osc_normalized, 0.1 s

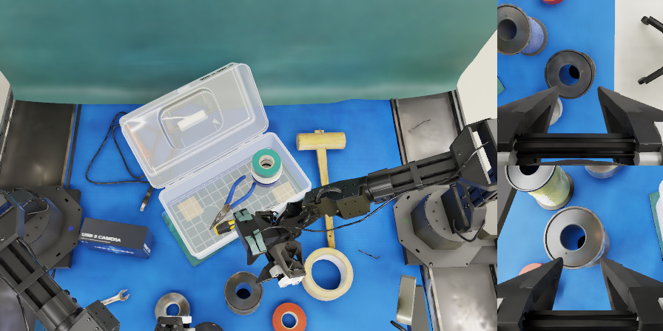R -119 -32 127, -40 48 -78, 90 38 -23, 37. L -284 75 186, 11 -41 -90, -99 2 -13, 39. Camera -282 2 1018, 40 -2 -91, -2 -100 2

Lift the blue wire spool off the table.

[0.001, 0.005, 0.001, 0.003, 0.008, -0.007, -0.14, 0.000, 0.000, 0.000, 0.000, 0.000, 0.000, -0.20]
